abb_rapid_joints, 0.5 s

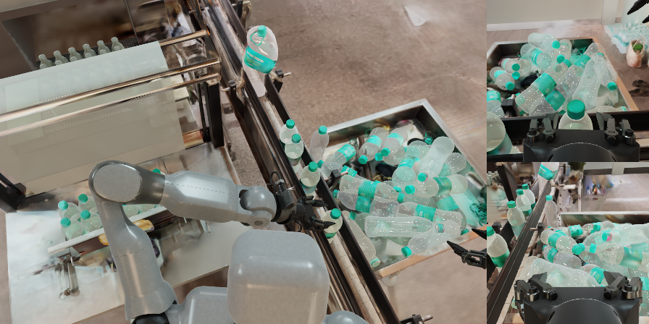R joints 24 -39 -38 91 56 -32 -80, 287 -575 306, 71 39 -59, 47 -88 -3, 89. L joints 111 72 -95 -118 -126 12 -13, 354 -224 257, 26 -78 -57, -95 -31 0, 61. Camera -127 5 1296, 53 3 -85, 6 -100 0
T_ROB_R: MoveAbsJ [24.0,-38.8,-37.6,91.4,56.3,-32.0,-79.5], vmax, fine, tool0;
T_ROB_R: g_MoveTo 89.4;
T_ROB_L: MoveAbsJ [111.3,72.3,-95.0,-117.8,-126.2,12.0,-13.4], vmax, fine, tool0;
T_ROB_L: g_MoveTo 61.1;

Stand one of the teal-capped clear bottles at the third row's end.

T_ROB_L: MoveAbsJ [114.3,74.0,-96.0,-115.9,-124.8,12.5,-14.6], vmax, fine, tool0;
T_ROB_L: g_MoveTo 60.2;
